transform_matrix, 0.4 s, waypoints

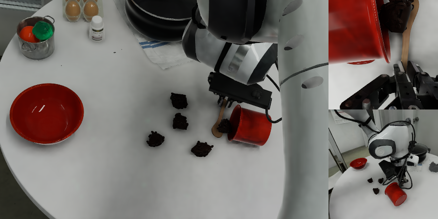R 601 -154 13, 0 0 -100, 41 91 0, 9. Camera 1 197 862, 55 -18 -81, -10 -98 15
matrix: -0.914 0.406 0.003 0.601 0.406 0.914 0.003 -0.154 -0.002 0.004 -1.000 0.013; gripper: 0.009

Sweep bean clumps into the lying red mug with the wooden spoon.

matrix: -0.984 0.175 0.018 0.591 0.175 0.975 0.134 -0.155 0.006 0.135 -0.991 0.034; gripper: 0.000
